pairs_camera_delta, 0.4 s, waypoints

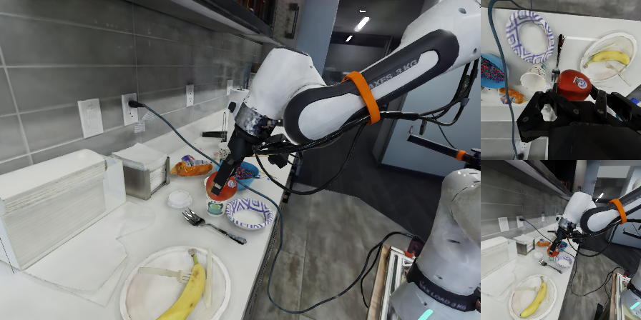R -48 64 589, -43 79 44, -28 35 -89, 77. Camera 484, 11 -91 -40

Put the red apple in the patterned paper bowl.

position x=+65 y=+7 z=+76 rotation rx=-1.0 ry=+4.8 rz=-0.5 grip=-27
